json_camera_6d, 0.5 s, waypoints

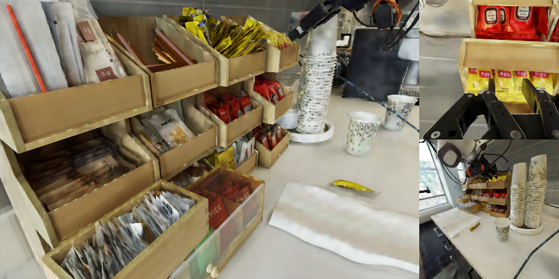R 213 -258 623, -61 35 71, -57 42 -70, 43. Camera 375, -2 -91 -42
{"arm": {"position": [0.213, -0.258, 0.623], "rotation": [0.545, 0.836, 0.056, -0.575, 0.421, -0.702], "gripper": 0.043}}

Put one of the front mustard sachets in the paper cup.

{"arm": {"position": [0.189, -0.259, 0.643], "rotation": [0.539, 0.838, 0.084, -0.561, 0.431, -0.707], "gripper": 0.044}}
